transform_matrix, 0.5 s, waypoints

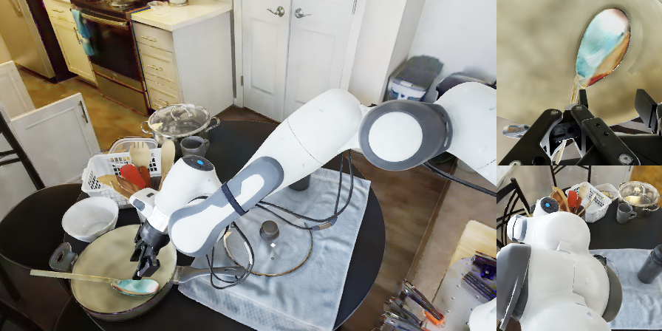R 734 377 107, 26 48 -84, -88 48 0, 53. Camera 209 552 834, 50 -58 -64, -76 -65 -1
matrix: -0.406 -0.875 0.262 0.734 -0.732 0.484 0.479 0.377 -0.546 0.003 -0.838 0.107; gripper: 0.053

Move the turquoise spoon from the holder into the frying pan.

matrix: -0.410 -0.875 0.258 0.707 -0.740 0.484 0.467 0.345 -0.534 0.001 -0.846 0.194; gripper: 0.088
